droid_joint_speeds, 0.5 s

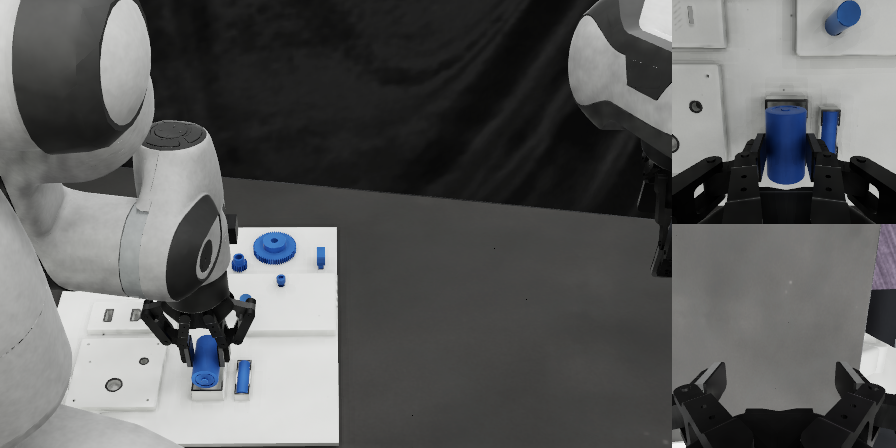R joints 0 -41 0 -152 -1 112 46, 335 -253 315, 2 -2 -100, -100 0 -2, 85. L joints -11 -3 7 -165 0 162 -55, 353 225 64, 0 -1 -100, 11 -99 1, 31. Camera -340 -7 908, 74 8 -67, 10 -99 0

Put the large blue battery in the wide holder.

[0.00, 0.00, 0.00, 0.00, 0.00, 0.00, 0.00, 0.00, 0.00, 0.03, 0.00, 0.01, -0.01, 0.02, 0.01, 1.00]
